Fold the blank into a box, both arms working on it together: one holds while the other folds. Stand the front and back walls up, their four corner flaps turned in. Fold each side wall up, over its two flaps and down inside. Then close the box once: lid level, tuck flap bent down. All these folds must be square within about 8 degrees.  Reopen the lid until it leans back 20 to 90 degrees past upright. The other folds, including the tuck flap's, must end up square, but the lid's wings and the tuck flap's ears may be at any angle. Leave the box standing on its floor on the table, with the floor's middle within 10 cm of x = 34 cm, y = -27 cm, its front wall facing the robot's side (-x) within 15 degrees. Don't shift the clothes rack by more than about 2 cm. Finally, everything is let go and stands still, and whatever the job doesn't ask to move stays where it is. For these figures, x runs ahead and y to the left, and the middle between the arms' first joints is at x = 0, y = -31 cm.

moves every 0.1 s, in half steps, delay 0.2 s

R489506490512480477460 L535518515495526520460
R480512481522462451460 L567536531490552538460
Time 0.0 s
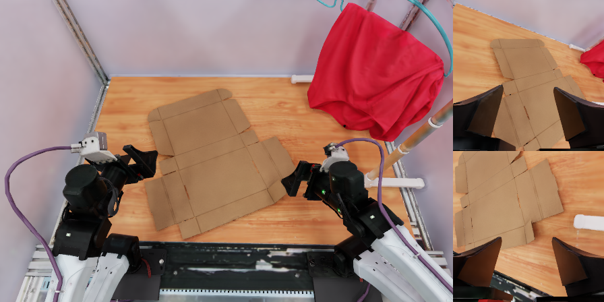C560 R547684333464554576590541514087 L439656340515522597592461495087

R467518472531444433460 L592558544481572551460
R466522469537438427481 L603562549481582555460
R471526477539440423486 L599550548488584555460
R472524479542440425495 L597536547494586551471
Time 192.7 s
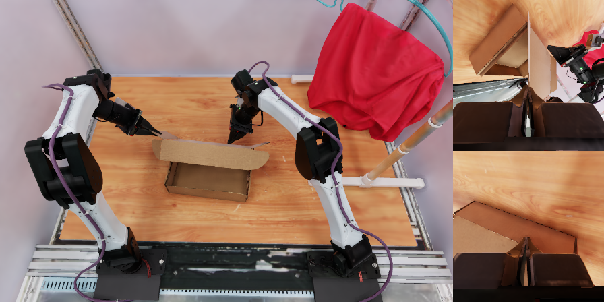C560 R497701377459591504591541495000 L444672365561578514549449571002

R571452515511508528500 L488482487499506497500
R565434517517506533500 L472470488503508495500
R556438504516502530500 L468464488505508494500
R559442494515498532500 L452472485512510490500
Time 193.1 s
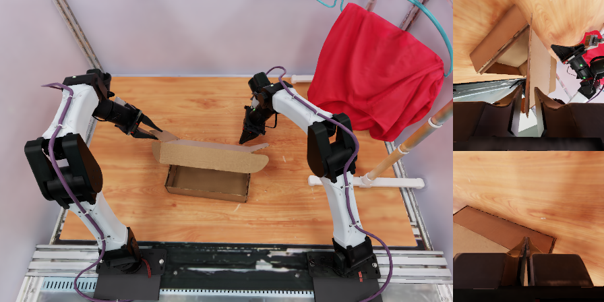C560 R507704379456590504589544489000 L443672365561578513550450571022

R564452492514496534500 L443480480516512486500
R568460485512496533500 L445484479518514482500
R574458481513498536500 L454490484524516479500
R573454479516498539500 L467496486530520477500
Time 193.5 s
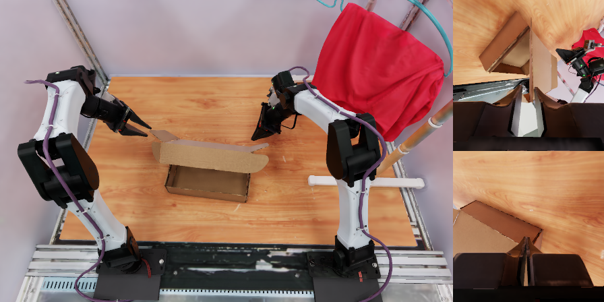C560 R520699379445583511582556487000 L435668365561578517552445566022

R552452477517496538500 L481496488529518479500
R544450471520496541500 L493510487530520475478
R536450464521498547500 L501526485532522471478
R524452447521498551500 L506544483536524469486
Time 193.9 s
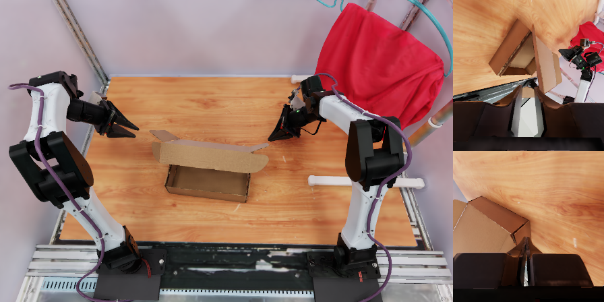C560 R533698378435575516573567485000 L427668364565573522554436555018

R513446444524500555500 L507552486540524469500
R497442447526500556500 L505556489545522469500
R484438447527500558500 L505556489547522470500
R474436449526500560500 L510556489548520471500
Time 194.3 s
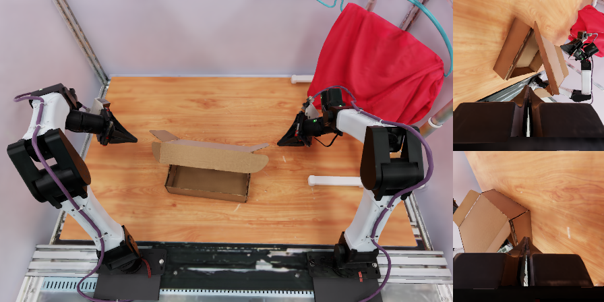C560 R539696371423560522559580487000 L426675361573564523552425541000

R472434450523500561500 L514558489548518471500
R472432454524500559500 L533554488551516470500
R473428460525498557500 L546548489548514471500
R480432470524498546500 L542530492541510476500
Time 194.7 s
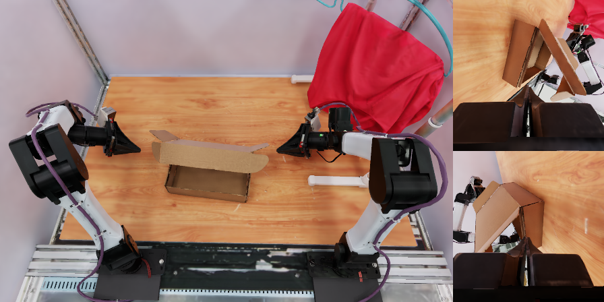C560 R536693364413539529539592491000 L427685359582553524548415522000

R484442470520496537500 L545516496533508479500
R486458470513494527500 L543506495526506480500
R489476463505492521500 L546504489517504479500
R490492462498492517500 L543502486513502479500
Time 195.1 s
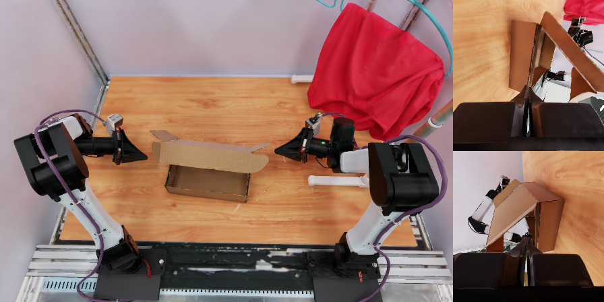C560 R534688361408520535520598497000 L431692357586544526544410506000

R490500462495492513500 L537498489512502481500
R492504462494494513500 L532494489511500483500
R491504464495494511500 L530492490511500483500
R489504463495492511500 L530492488509500482500
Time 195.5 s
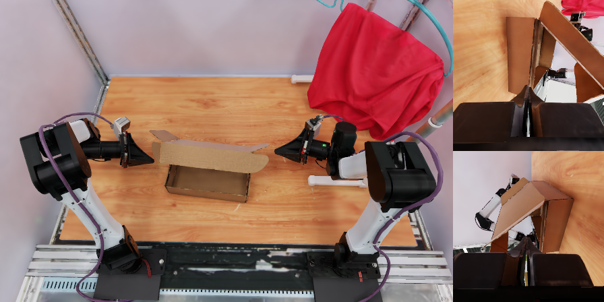C560 R533686359407513535513599499000 L435695356588540525541409501000

R489504463496492509500 L530490488508500484500
R489502463496492507500 L527488491508500484500
R490502466497492505500 L522486491505498485500
R491500469497492505500 L516482495505498485500
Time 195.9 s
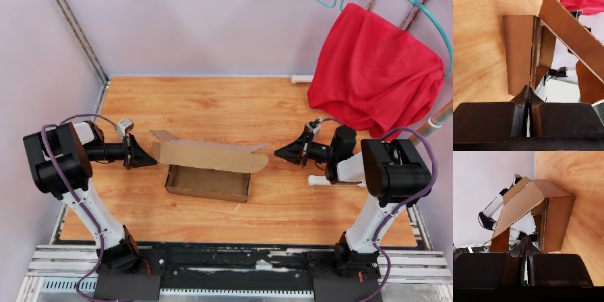C560 R533687358407510535510599497000 L438696355589538524540408499000

R492502471496494504500 L514482494505496485500
R492504471496494504500 L514482494505496485500
R492506471495494502500 L514482494505496487500
R494504477495494502500 L512482495504498488500
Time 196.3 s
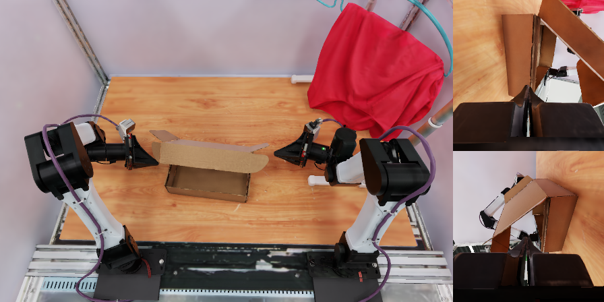C560 R533686358407508535508600498000 L439697355589538524539408498000

R496502485 L507482499504498491500
R499498493 L504484502505498494500
L503488499
L504492497
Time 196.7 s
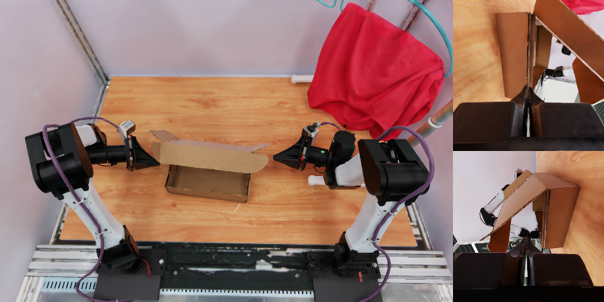C560 R532687354406508532507600496000 L440695354591532526534406497000

L502496496
hold
hold
hold
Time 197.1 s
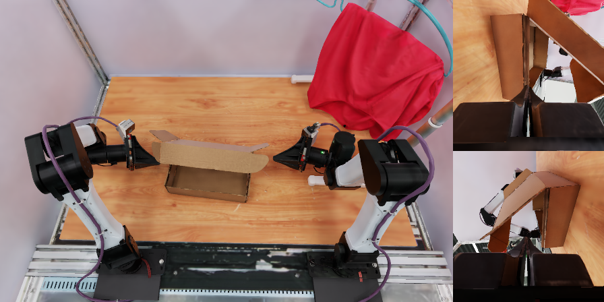C560 R532687354405508532507600495000 L440694354591531527533406496000

hold
R502492510504506500500 L528504507
R504486520509510500500 L556506517501496503500
R503486521509510500500 L555506519
R474492512505514503500 L555502519505496503500
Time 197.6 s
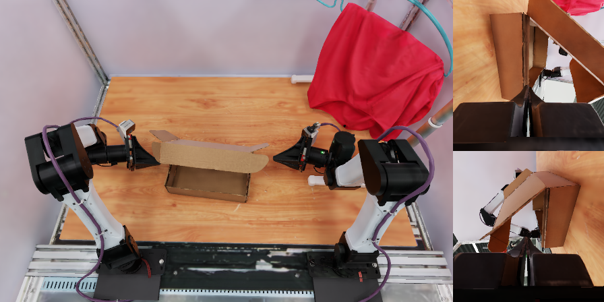C560 R532687354406508532507600495000 L442694353592531526533405498000

R445496502502516505500 L546500521508496502500
R437500497499514506500 L538504514504496500500
R429502507499514506500 L528510512
R430504528498514504500 L514516521507496499500
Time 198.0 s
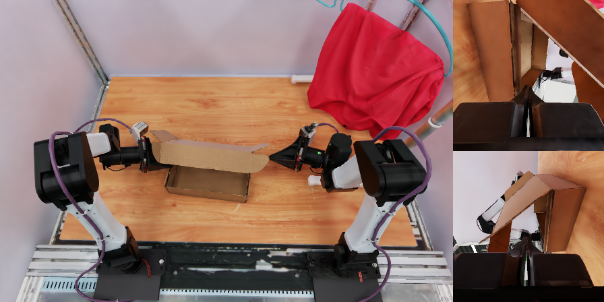C560 R527686353406507533506600497000 L452695351591532524534406499000

R443506534499516502500 L503518521507496499500
R432502533502510501500 L498524517504496500500
R427496537505510503500 L496526516
R444496539505510503500 L498526513
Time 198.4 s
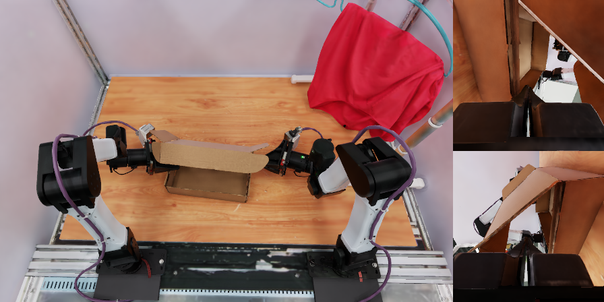C560 R515687350406507533505600494000 L456696351592532524533406498000

R460502531502508501500 L498526508
R479506532498510499500 L498526508
R488496541500510500500 L498522508
R494486548498510499500 L498520508
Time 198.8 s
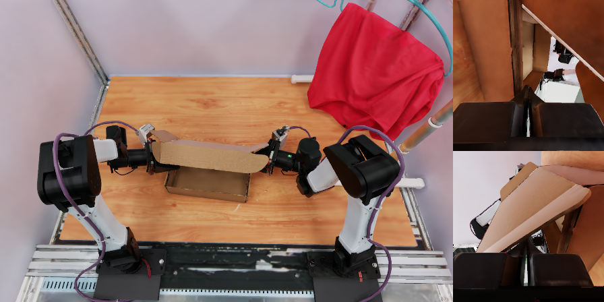C560 R507687351405506532505600496000 L456698352591532525534406497000

R496480552498510499500 L498518508
R500474554499510497500 L498516508
R504468554501512498500 L498516508
R506464555505512498500 L498516508
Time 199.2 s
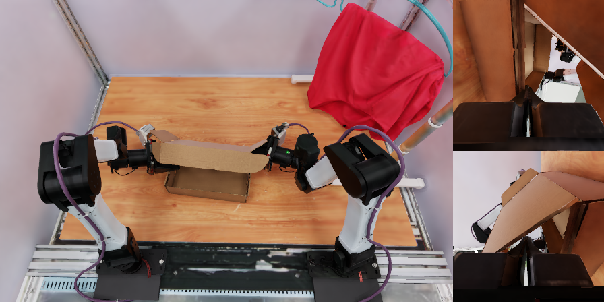C560 R505686354406507533506600494000 L456698352591532525534406496000

R508466551507512499500 L499514506
R510470552509512500500 L496514507
R511470550509512500500 L495514506502498505500
R509466549513512500500 L495514506503498508500
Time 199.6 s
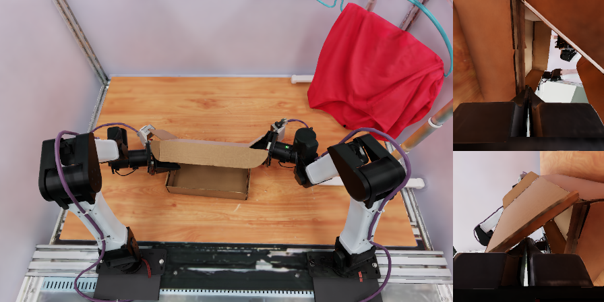C560 R505684357406509533507599491000 L456698352593529525530405498000

R509464549513512500500 L495514506503498508500
R508462547515512501500 L496514504503500508500
R509466545515512501500 L496514504503500508500
R509468540515512501500 L496514503503500508500
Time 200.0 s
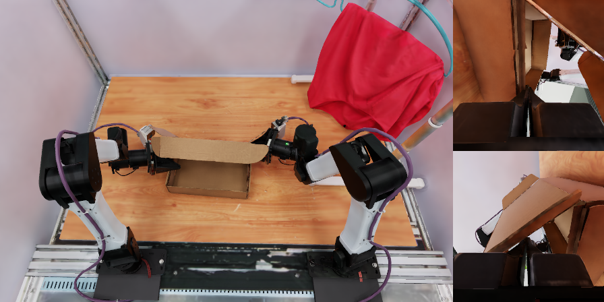C560 R505683359407510534507599490000 L456698352593528525529404498000

R510470538515510501500 L496512503503500508500
R508470538515510501500 L496512503503500508500
R508470538517510502500 L496512503504500506500
R507470535517510502500 L496512503504500506500
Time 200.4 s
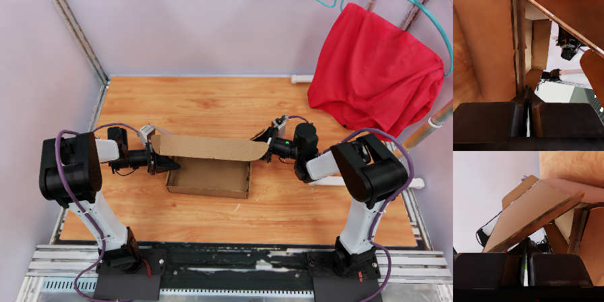C560 R505683360407511535507599489000 L456698352593528525529404498000

R507474530515510501500 L496510503504500506500
R505480521511508501500 L496510503504500506500
R504486511506504501500 L496510503504500506500
R500494504 L496510503504500506500
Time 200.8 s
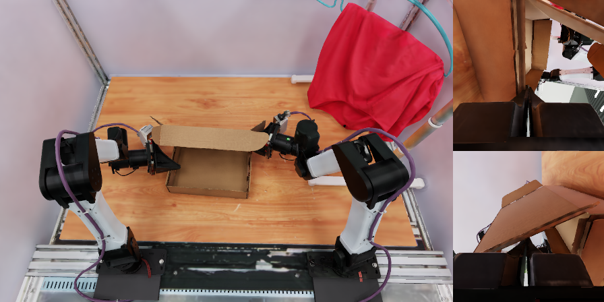C560 R506680364408509538507600494000 L456698352593528525529404498000

L496512503504500506500
L496510503504500506500
L496510503504500506500
L496510503504500506500
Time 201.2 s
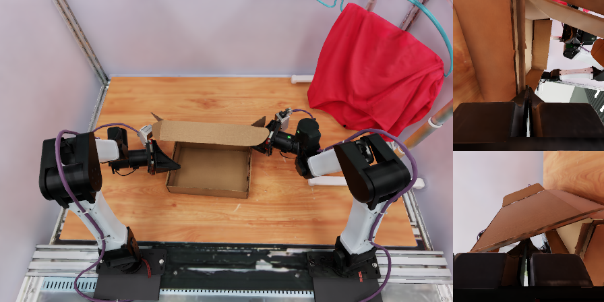C560 R506679365409508540507600496000 L456698352593528525529404498000

L496510503504500506500
R498502495 L496514504504500506500
R497502492500496500500 L496518504504500506500
R496506507498492499500 L497522505504500506500
R495508522496490500500 L496524507503500508500
R497504537496494498500 L495524506503500508500
R500512540493498496500 L495524506502500510500
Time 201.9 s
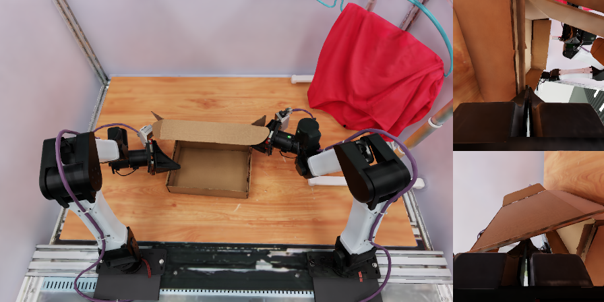C560 R506678366408507540506600498000 L457698352593527525528404498000

R503526538486500493500 L495526506504500511500
R503532538484500492500 L495526506503498513500
R505538543484502492500 L495526506503498513500
R505542543485504490500 L493526505503498513500
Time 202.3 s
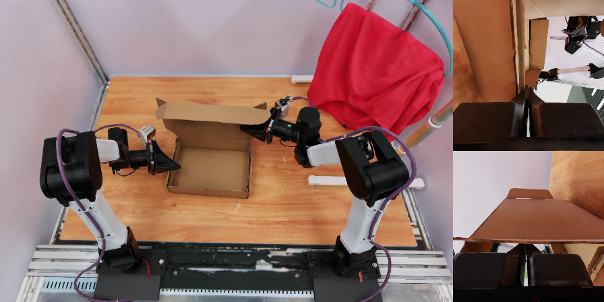C560 R506673373409503540505600503000 L457698352594525525527404498000

R505548543485504490500 L493526505503498513500
R505550543483504489500 L493526505503498513500
R504552531484504492500 L493526505503498513500
R506556528484504492500 L493526505503500513500
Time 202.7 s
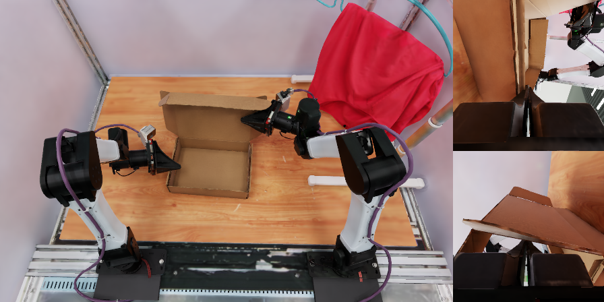C560 R507672380409504542506600503000 L457698352594525525526404499000

R505558525484504492500 L493526505504500513500
R504558527484504492500 L493526505504498513500
R504556522483504494500 L493526505504498513500
R503554517483502494500 L493526505504500513500
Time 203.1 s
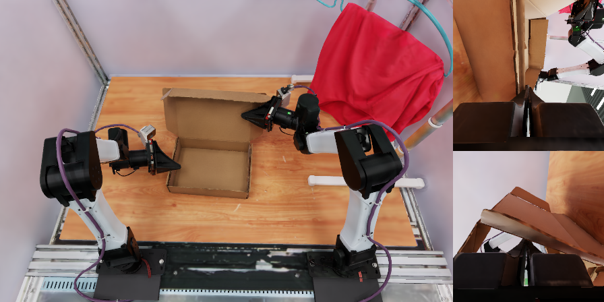C560 R507672385410505544508600503000 L457698352594525525526404499000

R504554515485502495500 L493526505504500513500
R504556518485502495500 L493526505504498513500
R504556518485502495500 L493526505504498513500
R504556518485504495500 L493526505504498513500
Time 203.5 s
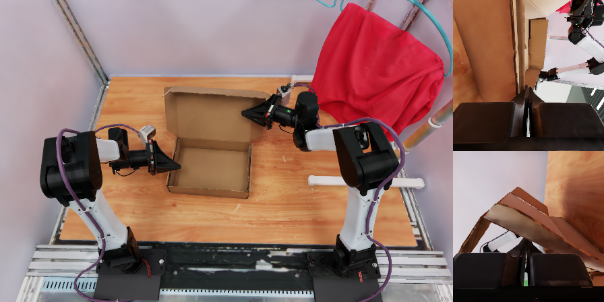C560 R507674388411506545508600503000 L457698352594525525526404499000

R503552513485502495500 L493526505504500513500
R503550508485502495500 L493526505504500513500
R503548504485500495500 L493526505504498513500
R502548501485500495500 L493526505504498513500
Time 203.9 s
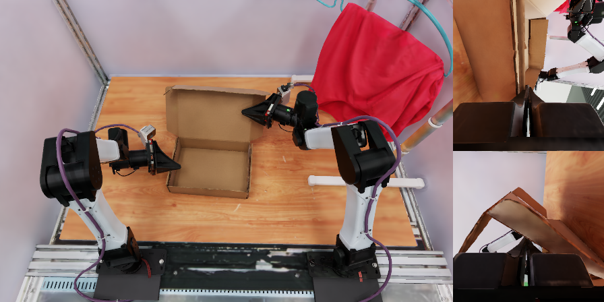C560 R508675390411506546508600502000 L457698352594525525526404499000

R502548501485500495500 L493526505503498513500
R502548501485500495500 L493526505504500513500
R501544498485500495500 L493526505504500513500
R499534497488500496500 L493526505504498513500
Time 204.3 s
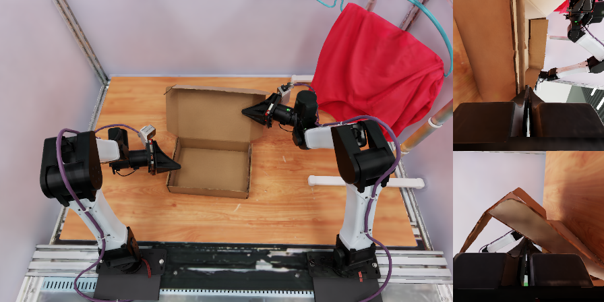C560 R508675391411507546509600502000 L457698352594525525526404499000

R500516496495500497500 L493526505504498513500
R500504496 L493526505504498513500
L493526505504498513500
L493526505504500513500
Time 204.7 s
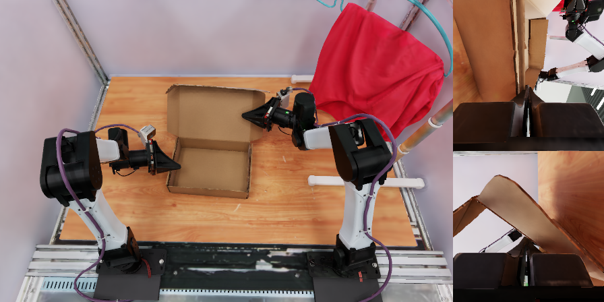C560 R508681391412512546511599496000 L457698352594525525526404499000

L493526505504500513500
L493526505504498513500
L493526505504498513500
L493526505504500513500
L493526505503500513500
L493526505504498513500
L493526505504498513500
L493526505504500513500
R498496499 L493526505504500513500
R500494500 L493526505504498513500
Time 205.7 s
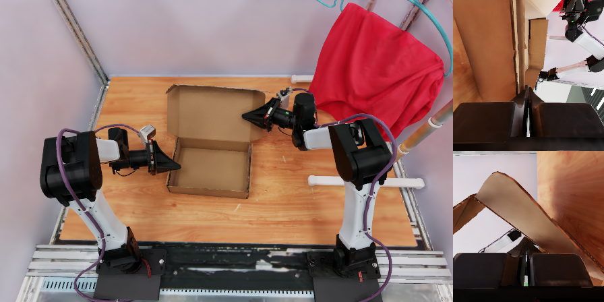C560 R508682391412512546512599495000 L457698352594525525526404499000

R500494500 L493526505504498513500
R500494500 L493526505504500513500
R515492474501498498500 L493526505504500513500
R529490447500496496500 L493526505504500513500
R542486425501494494500 L493526505504498513500
R534476446504494496500 L493526505504498513500
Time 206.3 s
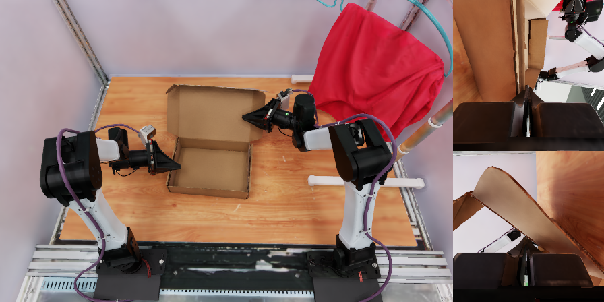C560 R509683389412514546512599494000 L457698352594525525526404499000

R540480448505492494500 L493526505504500513500
R546498445500490491500 L493526505504500513500
R558516429493490487500 L493526505504498513500
R566518423492490485500 L493526505504498513500
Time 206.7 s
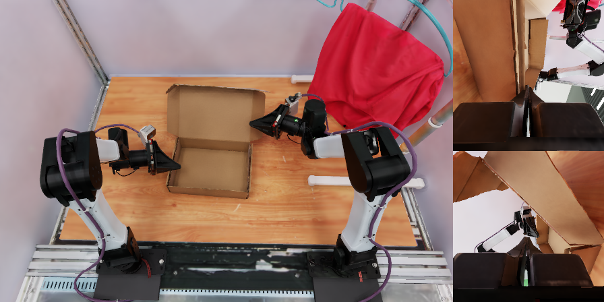C560 R515680381413515546515599497000 L457698352594525525526404499000

R561516423495488484500 L493526505504500513500
R553516426494488486500 L493526505504500513500
R540520435493488487500 L493526505504498513500
R533520443491490491500 L493526505504498513500
